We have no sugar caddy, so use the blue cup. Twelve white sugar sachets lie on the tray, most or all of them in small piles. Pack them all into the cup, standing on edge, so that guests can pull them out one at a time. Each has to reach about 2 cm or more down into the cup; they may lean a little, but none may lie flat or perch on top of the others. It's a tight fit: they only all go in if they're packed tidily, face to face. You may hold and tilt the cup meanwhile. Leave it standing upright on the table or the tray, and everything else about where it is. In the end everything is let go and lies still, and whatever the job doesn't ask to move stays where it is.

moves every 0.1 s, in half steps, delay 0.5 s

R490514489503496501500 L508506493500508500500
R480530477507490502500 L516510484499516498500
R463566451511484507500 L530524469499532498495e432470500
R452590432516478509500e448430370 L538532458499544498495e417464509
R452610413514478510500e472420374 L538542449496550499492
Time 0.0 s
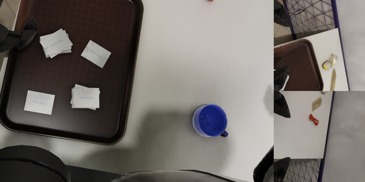C570 R663654290500558582600498502093e618646177 L495691330537559571588504452092e476642201

R450614407510476511500 L542542448495550497494
R443612414512474511500 L540538455497544499493
R442606420516474511500e519478475 L539534459499542498495
R440606423515476512500e540492489 L528524471499530498500
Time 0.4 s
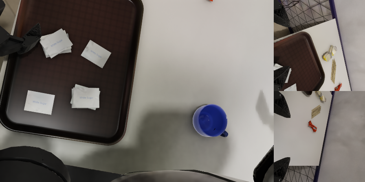C570 R655661285487546588599499516093e610641166 L501693326552558563576503435089e469639202

R440608421514474510500 L513516483498518501500
R443598431514474510500 L508508493498510501500
R451588443514478510500e556534547 L504502499
R468560462511486507500e556522536
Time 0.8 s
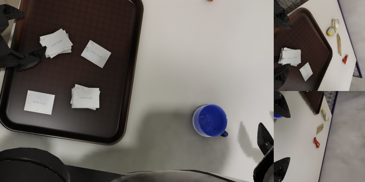C570 R645678271470536589595500532093e607633154 L508699317569557544554501416082e460635206

R476546472504488505500
R488520489503494501500
R498506501
hold
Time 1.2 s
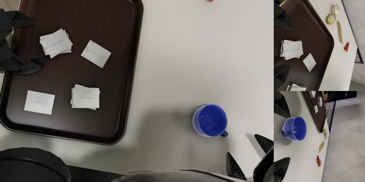C570 R633697256452522585587500549093e614635156 L511702314574557535543500410080e457635210

hold
R495500510 L507504502
R489502518 L516510503
R479502537 L527518506500500500495
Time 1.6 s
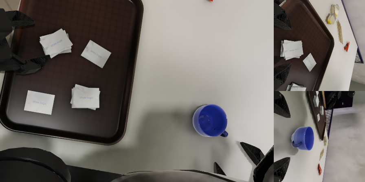C570 R629704251446518582584501555093e620638161 L511702314574557535543499410080e457635210

R472504549e521500506 L534524507499500498495
R468500555e527500506 L539526508499500498493
R463502546 L537526509500500500495
R465502546 L527532506
R471498546 L514538504
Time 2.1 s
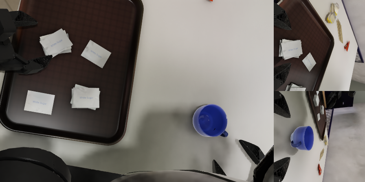C570 R628705254446518582584500554093e620639162 L513703314574558535542500409080e458636211

R472496543e520500508 L504538501
R472496543e527498506 L501534502
R475498527 L500526500
R481498519 L500520500
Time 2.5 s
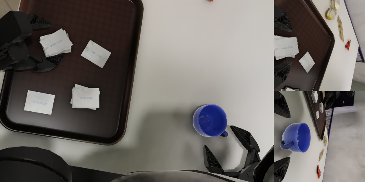C570 R622706264446518582584500554093e623639163 L521709316575557534542500409073e461639214

R492500509 L500510500
R497498505e511498502 L497510499
Re513498500 L497510497
L497510497
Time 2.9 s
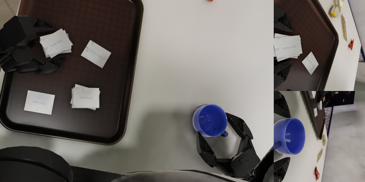C570 R617705272447518583584500554093e625640165 L521715316575557534542500409073e463640216

L496510495
L496510495
L496510495
L497508497
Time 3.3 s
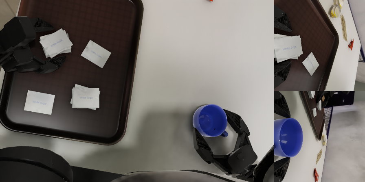C570 R616705273446518582584500554093e625640165 L522715317575557534542500409073e463641217

L497508497
L496508495
L496508495
L497508497
L497508497
R498500501500500500483 L496502495498498501478
R498500501500500500483 L496496495498500501478
R500500500500500500480 L494496496498498501469
R500502500500500500486e519496500 L495500497498498501479
R500500500500500500486e523494499 L497498497500498500487
R497500499500498500486 L497494497500500500488
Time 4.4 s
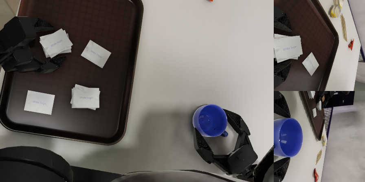C570 R616705273446518583584500554090e626640165 L522715317575556534542500409070e463641217

R497496499 L495496497500500500505
R500492500 L494496500500500500505
R502480499 L484496497500500500505
R503470501 L476496491
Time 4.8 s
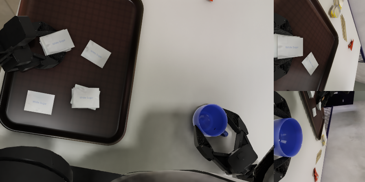C570 R616705273446518583584500554084e627639165 L522714316575557535542500409051e463641216

R503462503 L472498491
R503458501 L473498490
R503464501e522476478 L484502495500498500490
R502474499 L491508499500498500490
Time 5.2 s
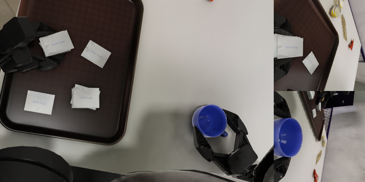C570 R615704273446518582584501555084e628638164 L521714316575557534542500409054e462640215

R498488501 L496506499500514500491
R498494501 L499504498500528500500
R501496502 L497504499500524500486
R501496502 L496504501498516501486
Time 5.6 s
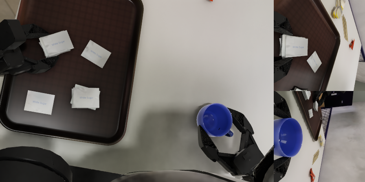C570 R616697273446518582584500555084e630635160 L516714314575557534542499409055e461639215

L496502501499508503487
L496500501
L497494499
L499488498
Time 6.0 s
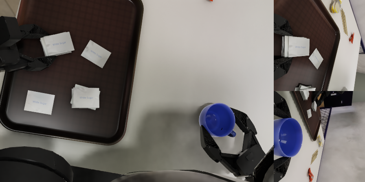C570 R616696273446518582584500555084e631634158 L517714313579556526531500405049e459639219

L498472501
L499456503
L497450503
L499452503
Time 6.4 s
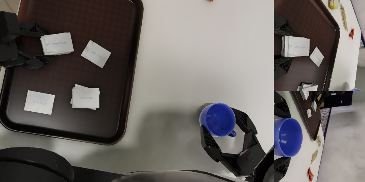C570 R616695273446518582584500555084e632633158 L516714313579557521526500403049e458639223

L499470503
L499486503
L498496501
L498496501
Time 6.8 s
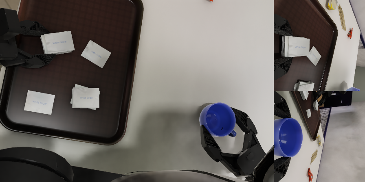C570 R616695273446518582584500555084e632633158 L516708313579558521526499403049e456637221

L498496501
L498496501
hold
hold
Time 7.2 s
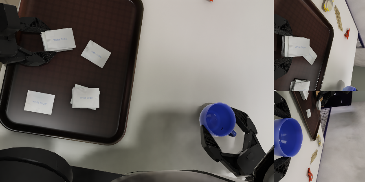C570 R616695273446518582584500555084e632633158 L516705313579558521526500403049e455636219

hold
R492498509502502493490 L509494497
R483498518504506486490 L517490494499502503490
R464494537509512472490 L537478485498504507490
R450490553516518459490 L554468478499506511490
R441482562521520455490 L582452468498510513490
R437482563518520454490e445508500 L595446462498510518490
R438482565518520454490e456508506 L609434459499512517490
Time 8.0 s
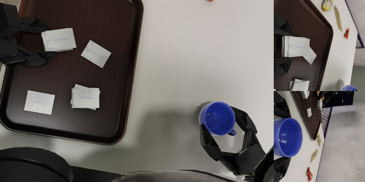C570 R614695275449519584585495553084e629634158 L517703313579558520526499403049e454635219

R431478565520518453490 L611430459499514517490
R430482568520520453490 L609438466499512515490
R433478571520520453490e449522536 L607444468500512513490
R438480565519518456490e468524542 L590468480500510506490
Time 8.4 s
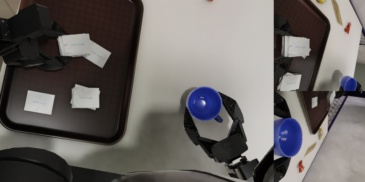C570 R606694285466523591584465541084e618635157 L528698308574566516523499403049e454635219

R434478560518514458490 L571486493503508501490
R451488544512512473490 L542502501
R468490530508508485490e498518532 L528502501
R488498515503502491490e512512517 L513502502
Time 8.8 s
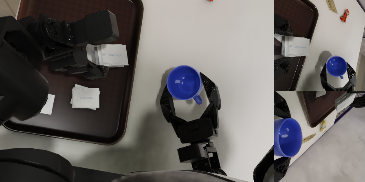C570 R594692298488519597570432522084e606638160 L547687301565575511517499401049e456637229

R489496506 L505502503
hold
hold
hold
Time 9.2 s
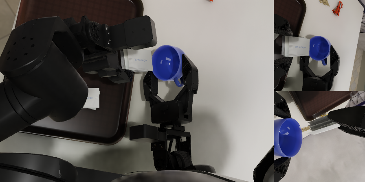C570 R584689308503510599551414507084e600642168 L559684299564577508513500401049e462641239

hold
hold
hold
hold
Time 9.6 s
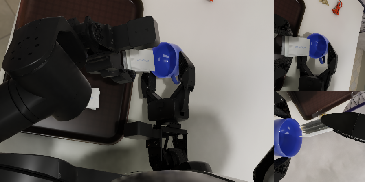C570 R583688309502509600550414507084e601643169 L559684300564577508513500401049e463641240

L509502503499500504490
L516506503498500507490
L528508503499500509490
L533514504498500511490
L539512502498502507490
L537512502
L532514502
L530516502
L526518502
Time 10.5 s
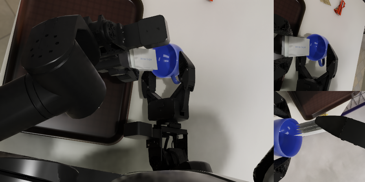C570 R583688309502509600550414507084e601643169 L563686301559580508514500401049e467642245

L524518502
L515514501
L511508501
L504504501501500502514e515506493
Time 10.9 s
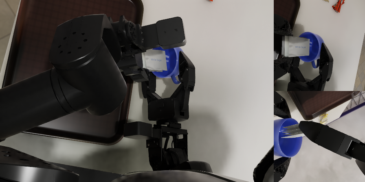C570 R583688309502509600550414507084e601643169 L570689301558581508513500401049e473644250

L503502501501500502513e513506494
L503504495498500501511
L500504494498500501505
L499502496
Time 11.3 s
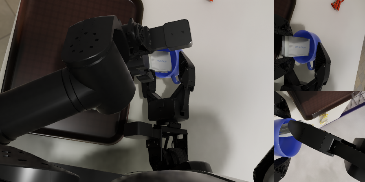C570 R583688309502509600550414507084e601643169 L574692302557581507513500401049e477645251

hold
hold
hold
hold
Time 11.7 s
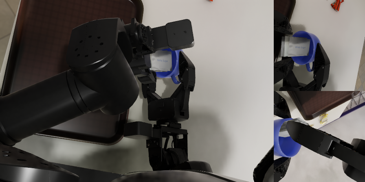C570 R583688309502509600550414507084e601643169 L574692303557582508514501401060e478646250

hold
L491494499
L482490498
L463480498
L448472496
L435482488500502494506
L430498479501506489506
L415528465501508483509
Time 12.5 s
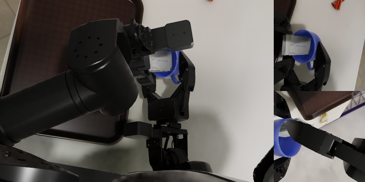C570 R583688309502509600550414507084e601643169 L573691302557582507513500401061e477646249

L408544457501510477506
L396560453499510477507
L392562456499510479505
L399558458500508481507
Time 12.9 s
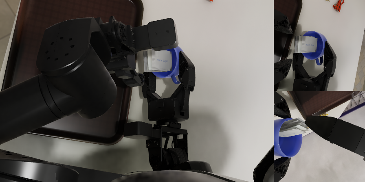C570 R583688309502509600550414507084e601643169 L564688299560580506511499401064e468643243

L409556461498508482505
L434540472497506486500
L454530484498502494500
L479512494
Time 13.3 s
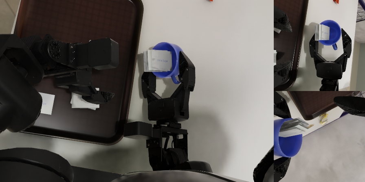C570 R583688309502509600550414507084e601643169 L549694289574567500500500400072e453635222

L492504501
L499498503
hold
hold
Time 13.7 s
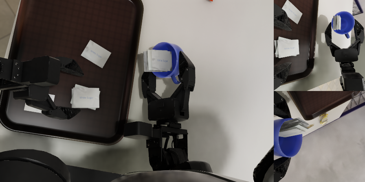C570 R583688309502509600550414507084e601643169 L534703282581558495494499400078e448629215

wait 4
L509504501
L517508501502498499500
L532514500499496498494
L540518495499496498494
L535526497500496500493
L526532496498498501495
